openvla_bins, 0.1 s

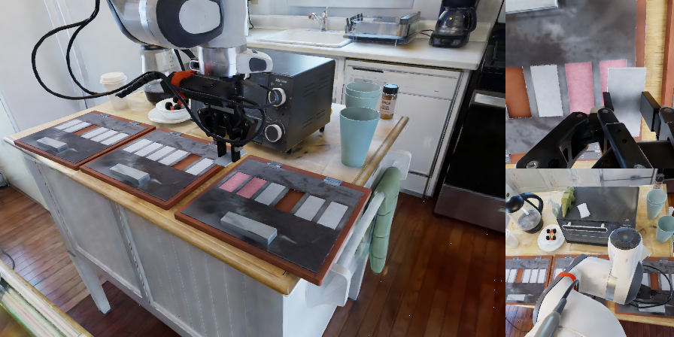R -50 -32 666, 2 86 51, -80 -29 52, 33. Camera 410, -3 -85 -52

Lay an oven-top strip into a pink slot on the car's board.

128 133 130 129 128 128 0
